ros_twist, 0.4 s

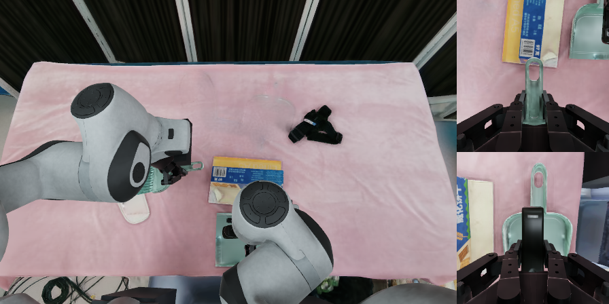R 238 -59 108, -1 1 -100, -100 -3 1, 26. L 381 115 160, 2 -24 -97, -100 -6 -1, 18. Camera 158 -19 834, 37 3 -93, 5 -100 -1

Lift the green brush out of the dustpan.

right_twist: {linear: {x: -0.018, y: 0.033, z: -0.002}, angular: {x: 0.00, y: 0.00, z: 0.00}}
right_gripper: {position: 0.000}
left_twist: {linear: {x: 0.001, y: 0.000, z: 0.000}, angular: {x: 0.00, y: 0.00, z: 0.00}}
left_gripper: {position: 0.000}
